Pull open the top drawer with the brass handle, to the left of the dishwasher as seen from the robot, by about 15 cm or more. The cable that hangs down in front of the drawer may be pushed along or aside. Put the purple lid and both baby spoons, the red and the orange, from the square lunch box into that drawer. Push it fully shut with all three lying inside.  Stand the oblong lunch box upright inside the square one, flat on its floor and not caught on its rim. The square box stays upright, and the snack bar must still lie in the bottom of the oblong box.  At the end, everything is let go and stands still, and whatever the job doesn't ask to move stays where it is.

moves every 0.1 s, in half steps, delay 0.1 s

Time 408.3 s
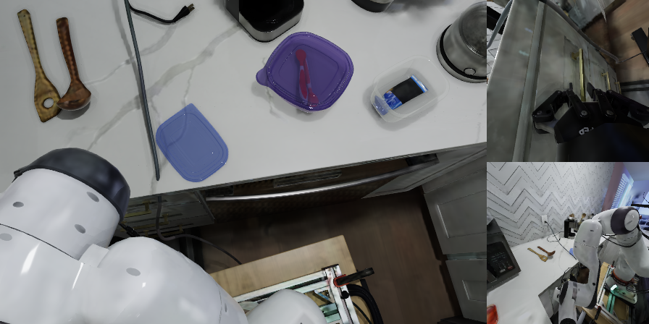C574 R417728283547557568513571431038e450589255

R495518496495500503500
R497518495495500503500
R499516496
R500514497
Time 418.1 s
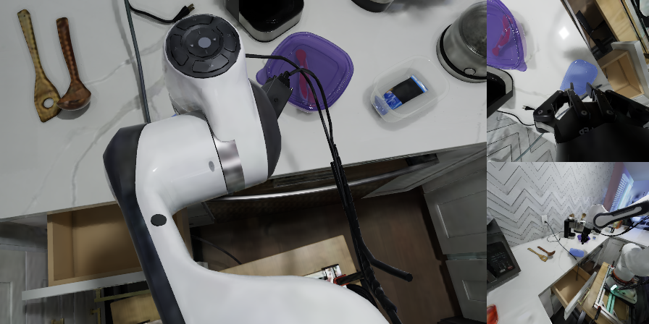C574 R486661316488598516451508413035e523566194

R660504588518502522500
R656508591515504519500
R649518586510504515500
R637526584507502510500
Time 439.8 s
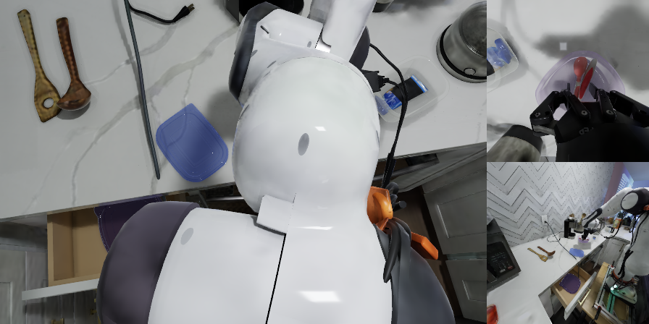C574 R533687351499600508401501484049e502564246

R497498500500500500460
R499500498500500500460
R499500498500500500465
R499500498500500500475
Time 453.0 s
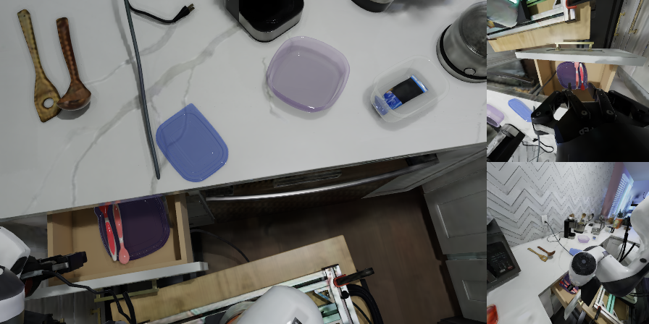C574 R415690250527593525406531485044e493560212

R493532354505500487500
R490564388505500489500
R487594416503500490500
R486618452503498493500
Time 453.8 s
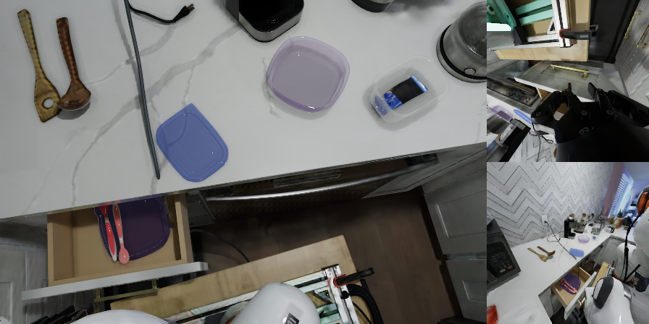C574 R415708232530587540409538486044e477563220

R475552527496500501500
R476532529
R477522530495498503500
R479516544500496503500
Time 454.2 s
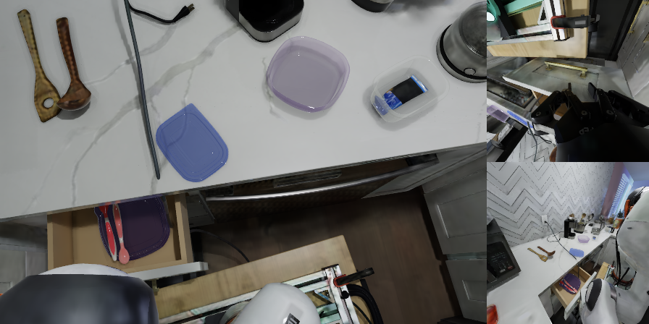C574 R413713238531586542409539487044e471565225

R479516561508494504500
R475514593516490506500
R474514616522490507500
R473512629525488504500
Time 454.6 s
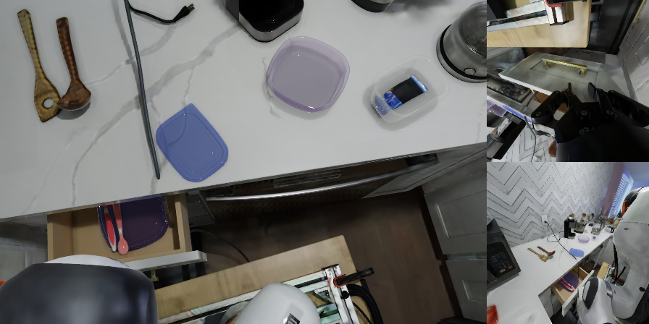C574 R411713248526582551409538485044e469566227

R474512633528490505500
R475510632528490502500
R476512629528490502500
R479514610517492500500
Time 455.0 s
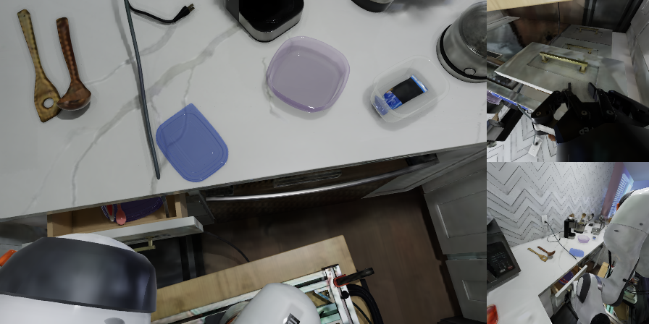C574 R408712267519573566408537486044e467568231

R484516592509496499500
R488518570
R490518556
R493518542
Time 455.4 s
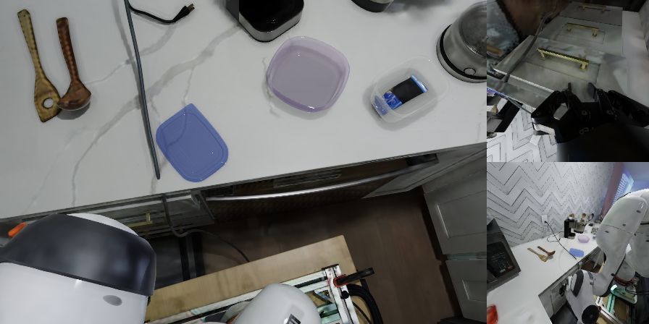C574 R406712279517568571408537487044e465570235

R494520533495500496500
R495520531492500496500
R496522529492498496500
R496522532492498496500
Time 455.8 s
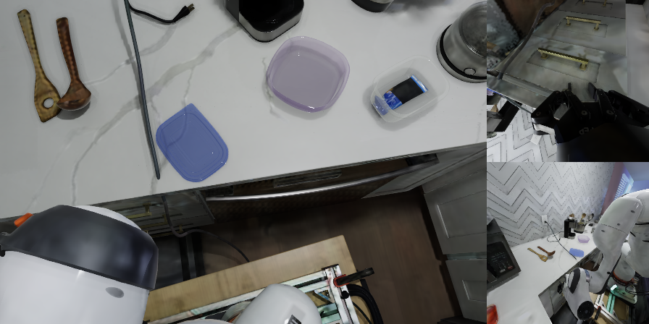C574 R405712283517568572408536488044e464570236

R496522532491498494500
R496522529491498494500
R496522529491498494500
R496522529492500496500
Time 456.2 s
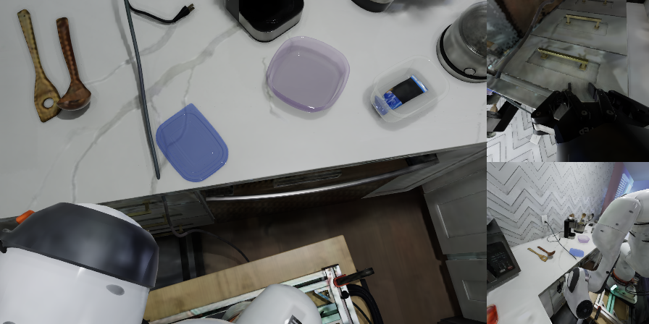C574 R405712284517568572408536487044e464570237

R496520529492500496500
R496520529492500496500
R496520529492500496500
R496520529492500496500
R496520529492500496500
R503508505483502497492
R508494480474504498492
R520466442461510500494
R532440407452512502500
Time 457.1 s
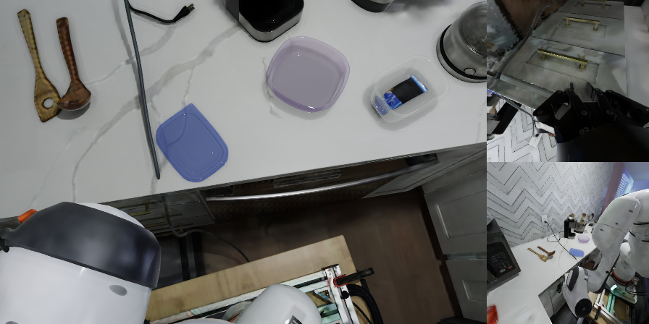C574 R405711283519572567407535488036e468568234

R546402399445514505500
R562374410444514507500
R576350452444516510500
R583338486446518513500
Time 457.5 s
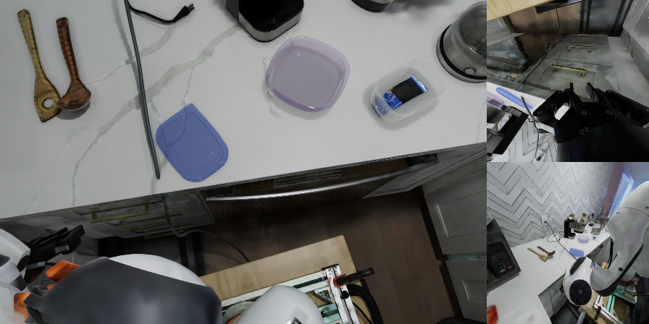C574 R410696269525587542406531491036e483562223

R598340514449520511500
R606350526449522507500
R622378532452524504500
R629402534456528504500
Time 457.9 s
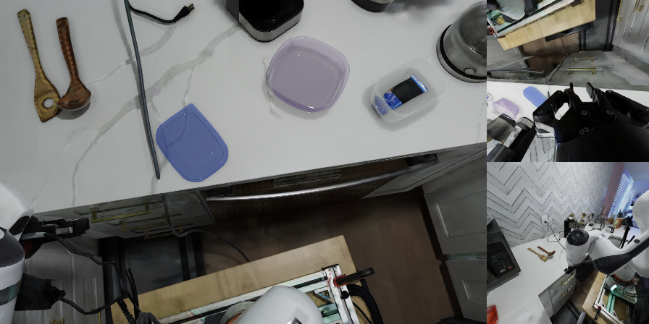C574 R425671273526595518404527498036e504560208

R640436543468528503500
R648460548475530503500
R654482549482530503500
R658496548488530504500
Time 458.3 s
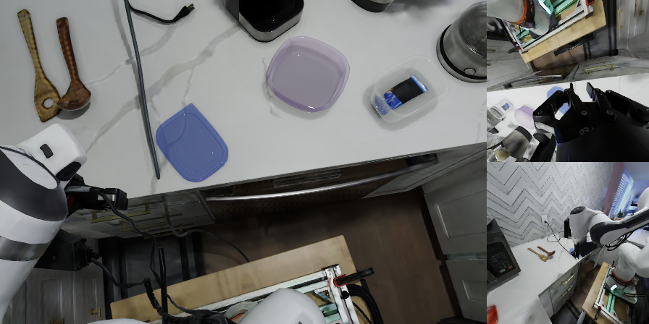C574 R448661281529596501405528512036e513562202

R665504551495530503500
R669504553500528503500
R670502554501528504500
R670502554502528503500
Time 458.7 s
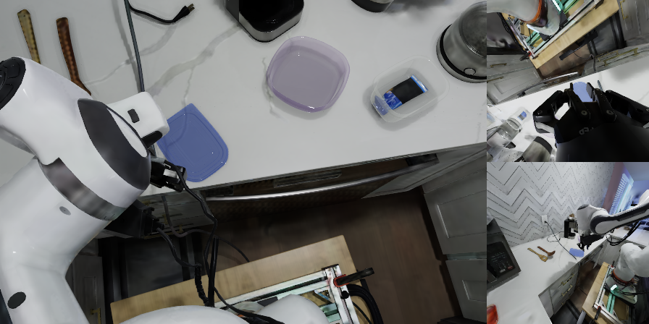C574 R473661289528596494409528529036e517564196

R668500555503528505500
R667502557505528507500
R663502562509528509500
R662504567510528510500
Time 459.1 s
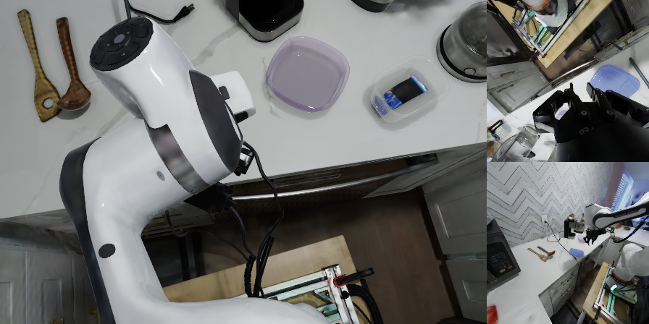C574 R499660297525596491415526545036e517565192

R661502570512528511500
R665498575511530512500
R667498578512530514500
R671500583512530514500
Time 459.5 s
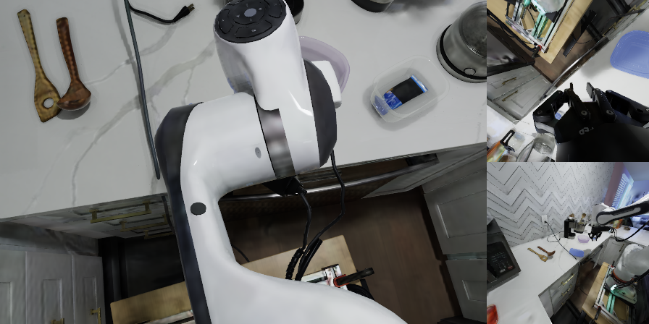C574 R523659305518598494423518561036e515565192

R675502585512528514500
R676502587512528514500
R674502588511530516500
R675502590511530516500
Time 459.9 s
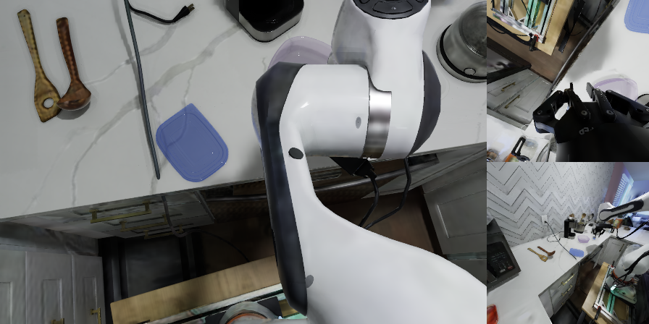C574 R547658314509600499434507574036e515562201

R678504590511528516500
R681508591511528516500
R674522588512522514500
R669536584511516512500
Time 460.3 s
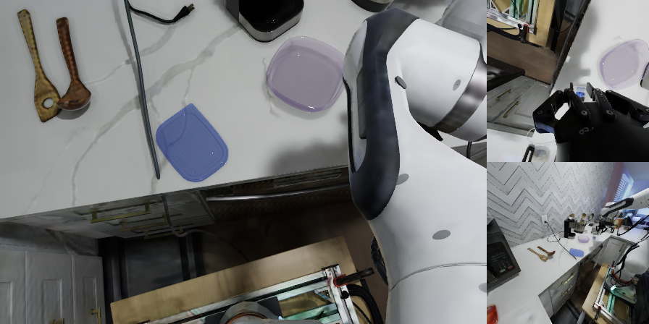C574 R570658323496600506447493584036e515561218

R649548576505508504500
R633556568
R597546552497498492500
R567534536497496492500
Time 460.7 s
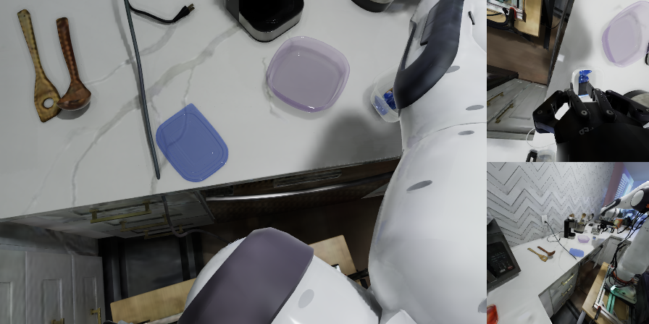C574 R586663330492599509451489587036e513563237

R543520523498496494500
R532508514
R527502510
R525500507
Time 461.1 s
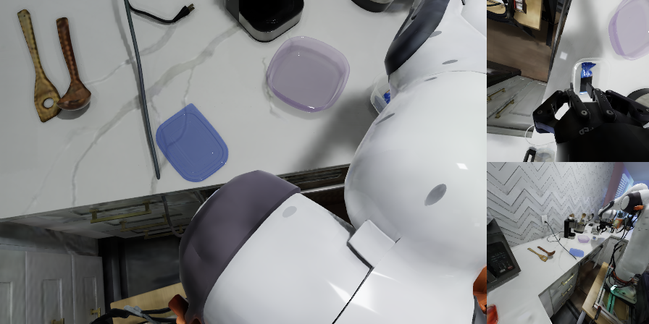C574 R589665333495600507450491586036e512565245

R521502505
R512506504
R503506505
R497506507
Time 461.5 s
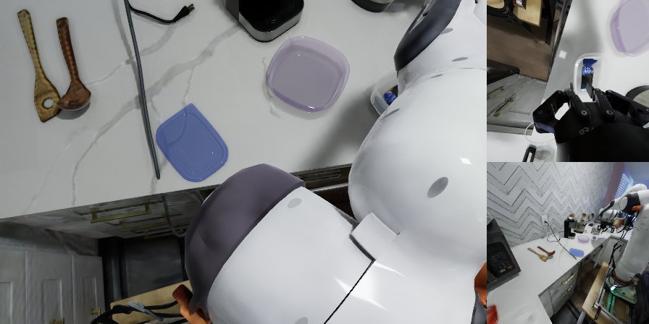C574 R591665333495600508450490586036e512565246

R496502505
hold
hold
hold
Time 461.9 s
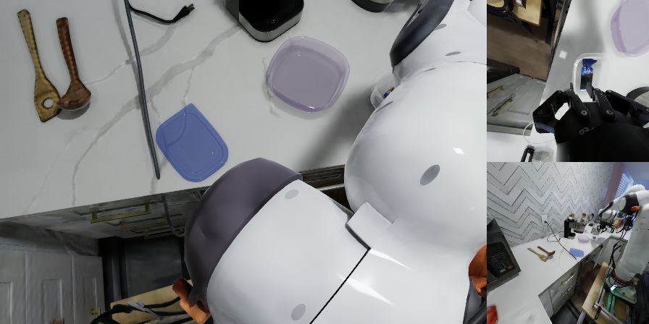C574 R591666334495600507449491586036e512566247

hold
hold
hold
hold
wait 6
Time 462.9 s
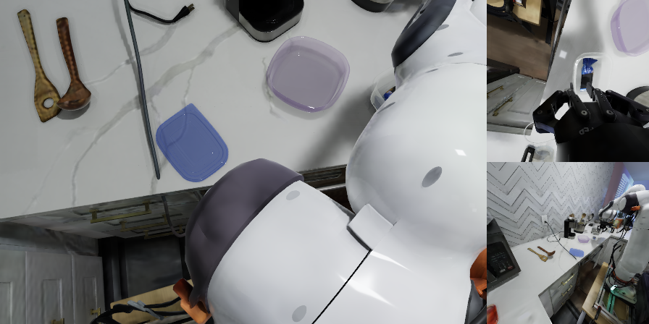C574 R591666333495600508449491586036e512566247

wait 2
R497504500
R497504500
R499516498
R502530496
R505542497
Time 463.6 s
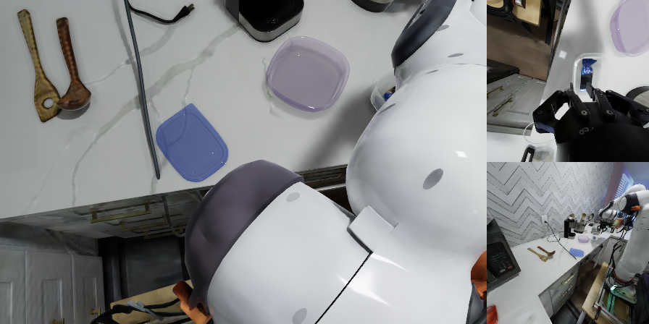C574 R591666333494600508450491586036e512566247

R507550500502498499500
R511554502
R516558501
R518544502
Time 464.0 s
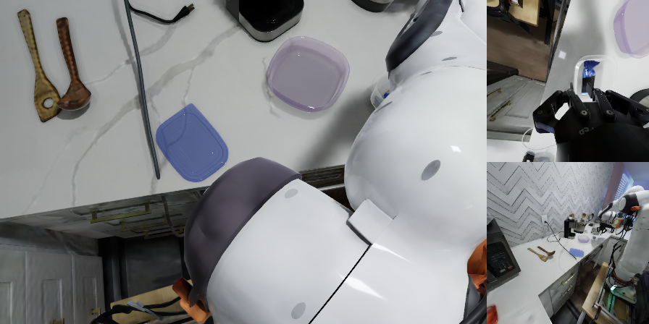C574 R590672333494599508450490586036e512566248

R518530502
R517518503
R515510504
R515508504
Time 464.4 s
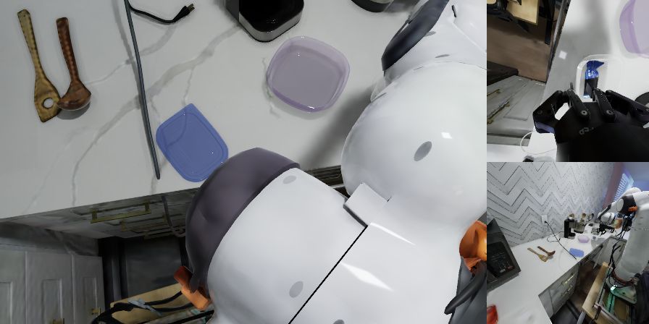C574 R590675333494600508450490586036e512567250

R514508502
R511506502
R508502504
R503500505
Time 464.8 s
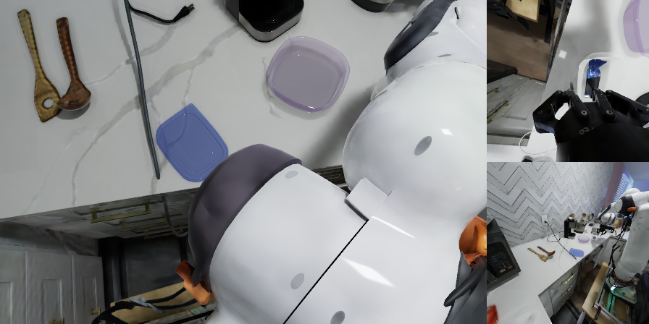C574 R592677332495599508449490585036e512567251

R502496506
R501496502
hold
hold
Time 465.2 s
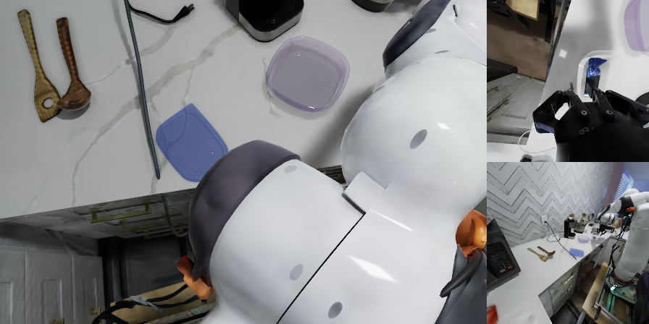C574 R592676333495600508449490585036e512568252

hold
hold
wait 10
R500498500500498500464
R500498500500498500464
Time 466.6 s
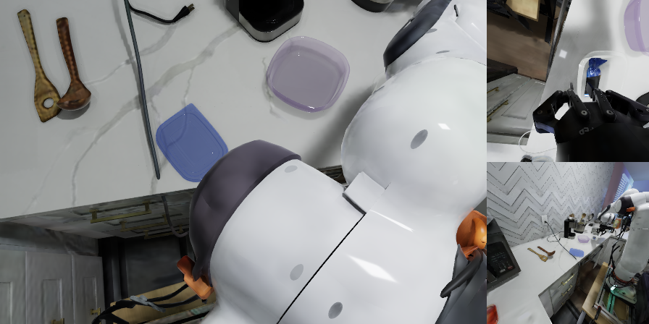C574 R592676333495600508449490585034e512568252

R500498500500498500467
R500498500500498500477
R500498500500498500487
R500500500500498500495
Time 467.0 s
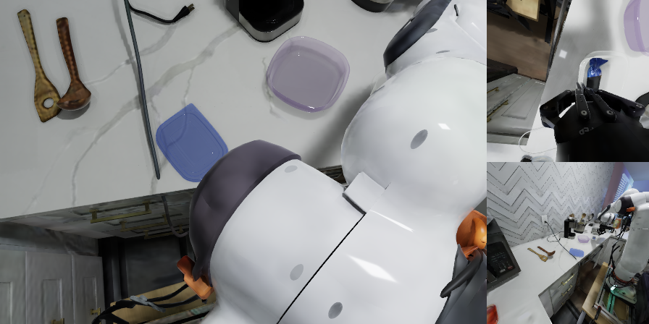C574 R592676333495600508449490585005e512568252

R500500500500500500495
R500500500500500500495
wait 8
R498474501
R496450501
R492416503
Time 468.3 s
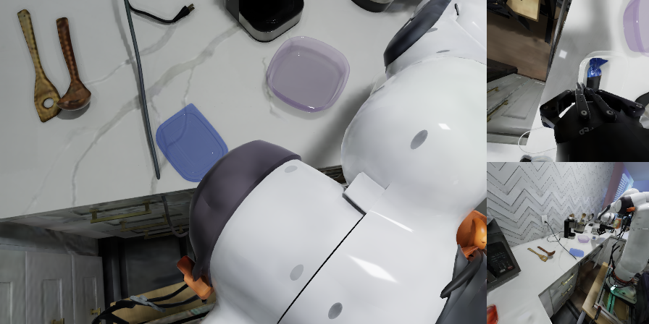C574 R592675333494600508448490585005e512567251

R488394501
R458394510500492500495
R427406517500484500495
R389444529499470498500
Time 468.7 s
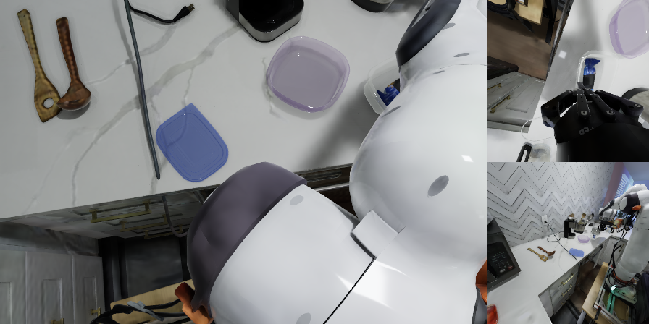C574 R589659334494599508444489582000e512565245

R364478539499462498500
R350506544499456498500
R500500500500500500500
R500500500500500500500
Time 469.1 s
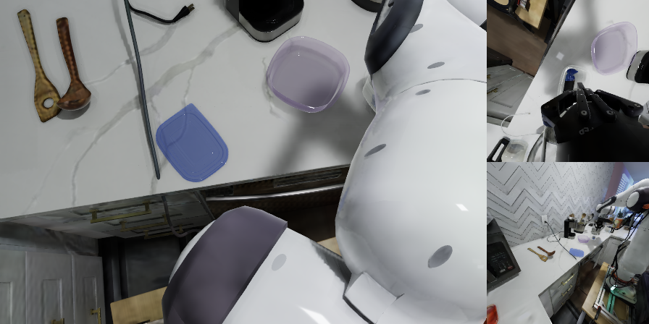C574 R571655341492599507431489571000e511563239

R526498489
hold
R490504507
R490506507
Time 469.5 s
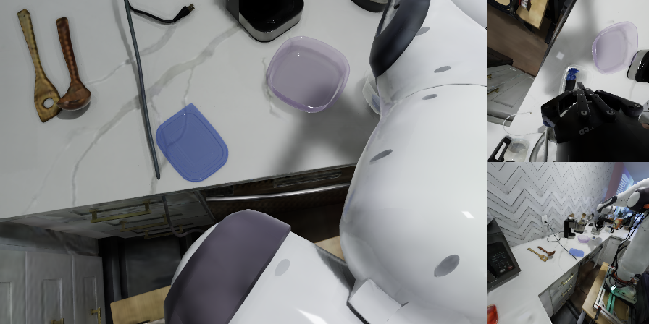C574 R576654339492599508433489573000e511563239

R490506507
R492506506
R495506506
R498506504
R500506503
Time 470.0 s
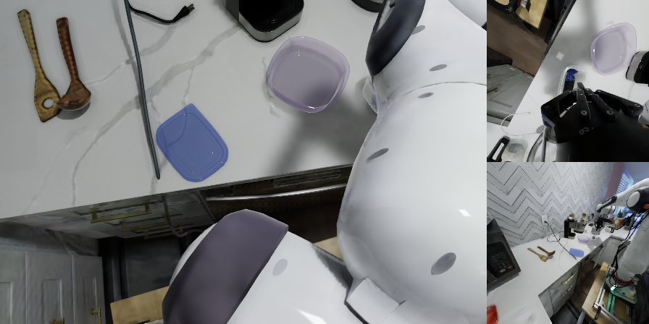C574 R575654340492599508432489572000e511563239

R501504502
R501504502
hold
hold
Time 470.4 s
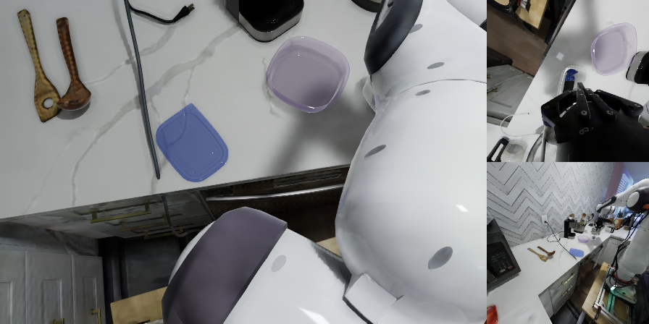C574 R574655340492599507432489573000e511563239

hold
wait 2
R522510497500510500536
R539522492502518499536
R565542488500528497533
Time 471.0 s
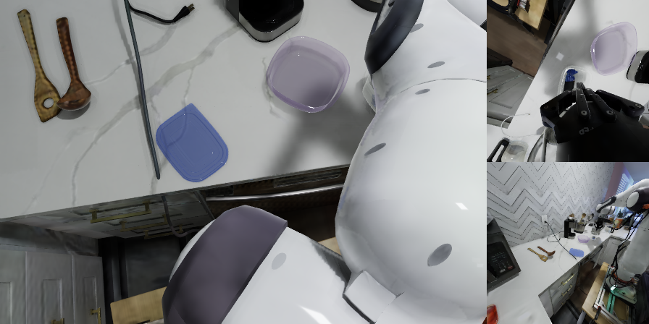C574 R576656339492599508435489575013e511563240

R585558485499536496524
R576572486499532496514
R564578490498526497505
R538576495498516497500
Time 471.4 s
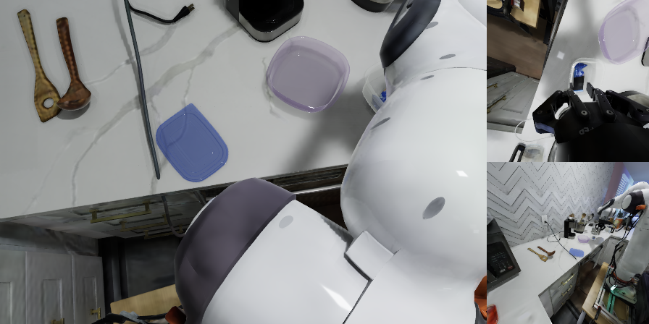C574 R586663337494599509447489584036e512565245

R523570498500510497500
R513564501
R507558500
R506540498
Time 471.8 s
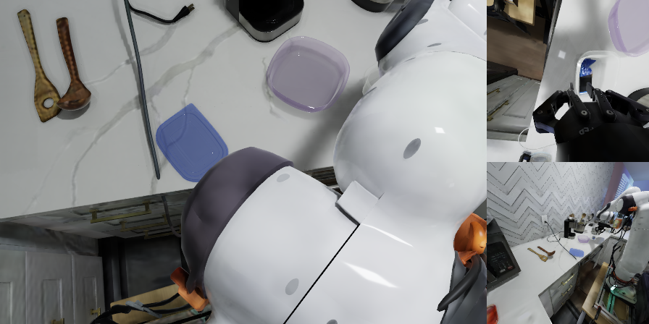C574 R588673337495600508452491587036e511567251

R503524498
R503512498
R502506499
R502504499
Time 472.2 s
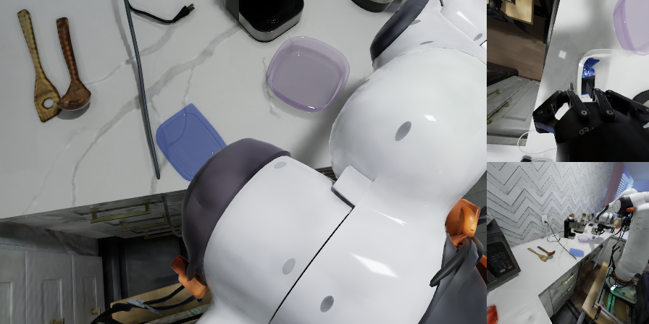C574 R588676337495600507452491587036e511568253

R502504499
R500504497
hold
hold
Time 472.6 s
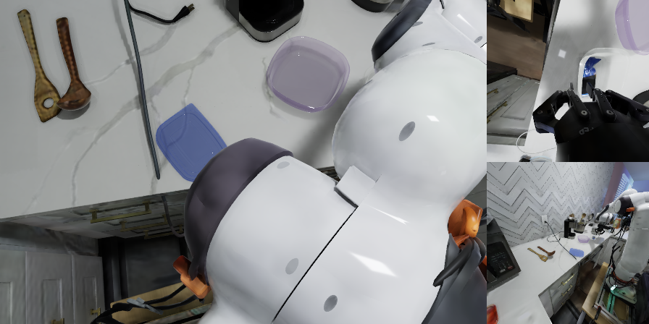C574 R589677337496600508451491587036e512568253

R494496499
R496494501
R497494500
R499496498
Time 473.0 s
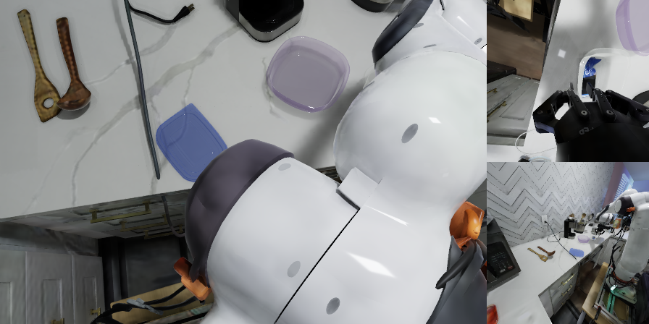C574 R589676337495599509450490586036e512568252

hold
hold
hold
hold
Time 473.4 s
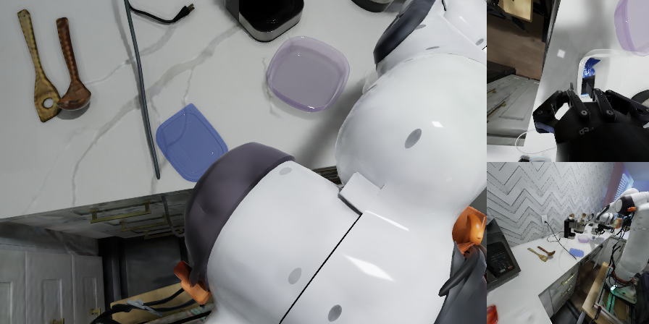C574 R589676337495599509450489586036e512568252

hold
R500500500497500500464
R500500500497500500464
R502500499497500500468
R500500500497500500477
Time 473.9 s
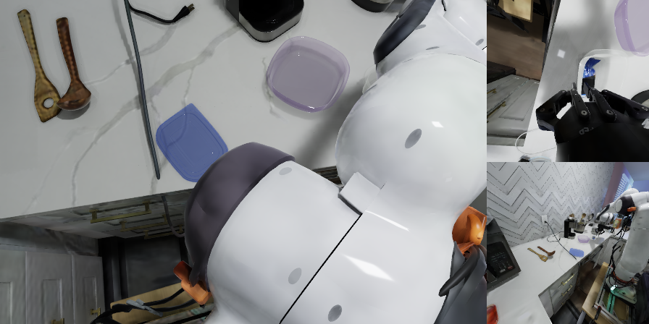C574 R589676337495599509450489586013e512568252

R500500500497500500487
R500500500497500500495
R502500499497500500495
R502500499497500500495
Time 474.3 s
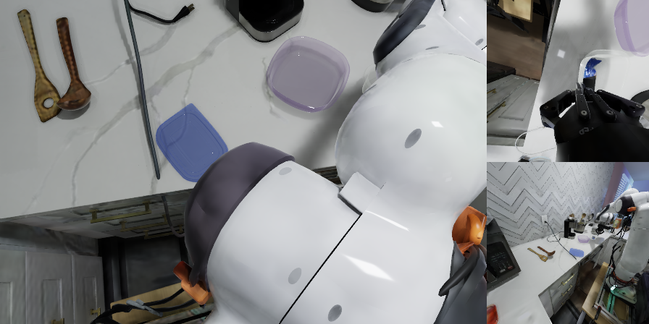C574 R589676337495599509450489586005e512568252

hold
hold
hold
hold
hold
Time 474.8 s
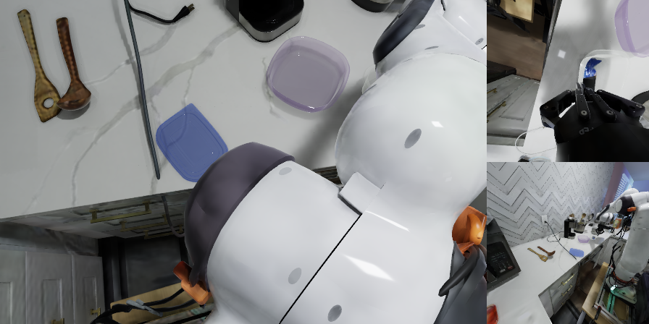C574 R588676337495600509450490586005e512568252

hold
hold
hold
R500472500
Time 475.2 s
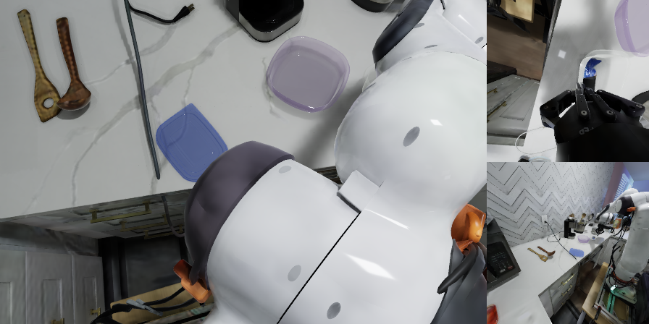C574 R589676337495600508450490586005e512568252

R496444501
R488408504
R479380505504498502495
R436388513505482504495
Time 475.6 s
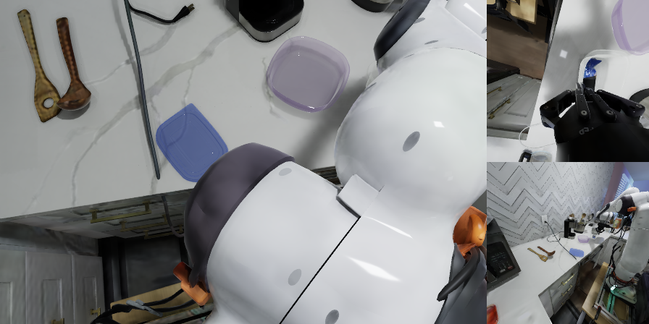C574 R589668338497600506450493586005e512567250

R398406518505466504495
R359444525505452504495
R335476533505442504495
R325498532505436504495
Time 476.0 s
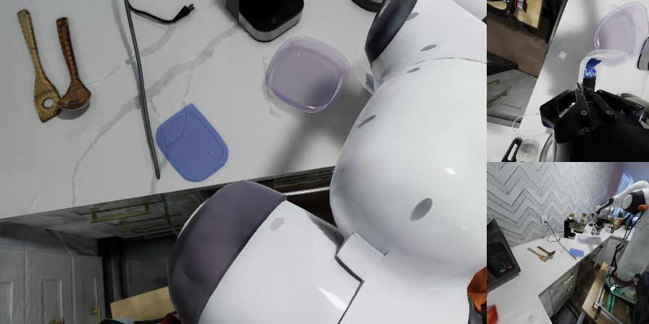C574 R574656343495600505436493576005e510564243

R324510528505432504495
R348510521505438504495
R369506516505446504495
R417502504507464503495
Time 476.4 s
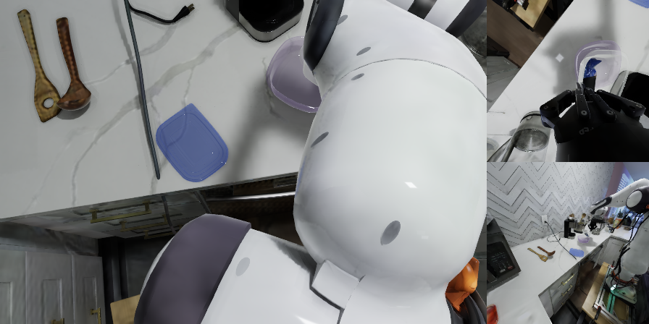C574 R550658348493600502417493555005e508563240

R454498498508476504495
R481496491508486504495
R490494490508490504495
R490496490508492504495
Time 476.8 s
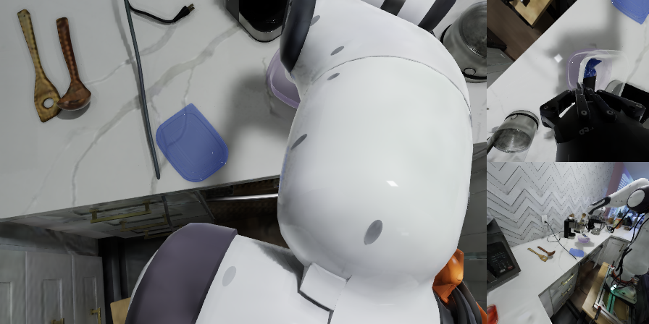C574 R546658349493600502413493549005e507562239

R490496490508494504495
R493498493507494503495
R495498496506496501495
R494500499
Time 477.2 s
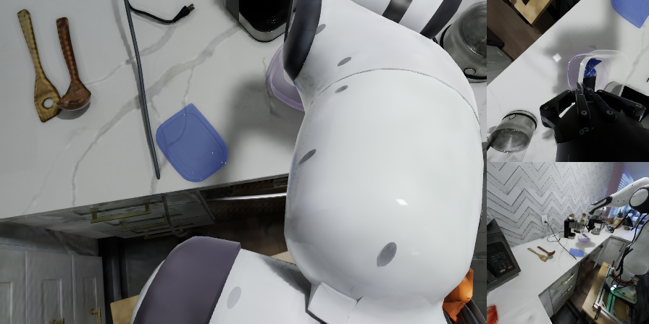C574 R545658348491600504412491546005e508562237

hold
R498502504
R499502506
R501500504
